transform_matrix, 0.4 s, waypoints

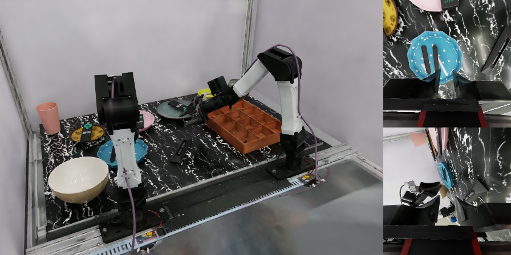R 354 -26 108, 39 81 -43, -26 -35 -90, 39. L 335 214 89, 49 -25 -83, -41 -91 3, 31. Camera -633 421 705, 78 -37 -51, -44 -90 0
right matrix: 0.883 -0.261 0.391 0.354 -0.464 -0.349 0.814 -0.026 -0.076 -0.900 -0.429 0.108; gripper: 0.039
left matrix: 0.765 -0.413 0.494 0.335 -0.328 -0.910 -0.253 0.214 0.554 0.031 -0.832 0.089; gripper: 0.031

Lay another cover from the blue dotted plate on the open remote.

right matrix: 0.921 -0.064 0.385 0.369 -0.390 -0.128 0.912 -0.032 -0.009 -0.990 -0.142 0.150; gripper: 0.040
left matrix: 0.864 -0.371 0.340 0.353 -0.338 -0.929 -0.153 0.258 0.372 0.018 -0.928 0.086
